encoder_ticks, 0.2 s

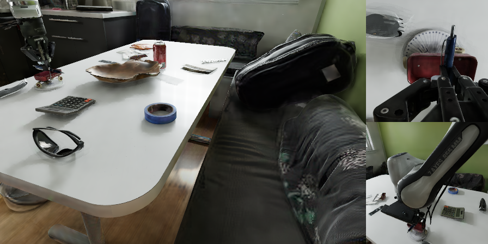R joints 47 44 -10 -93 3 137 101, 540 410 68, 3 -8 -100, 90 44 -1, 10. Camera 269 -507 322, 66 55 -51, 66 -75 4
2588,2553,1929,986,2081,3607,3197,10

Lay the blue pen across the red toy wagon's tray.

2588,2553,1929,986,2082,3607,3196,32
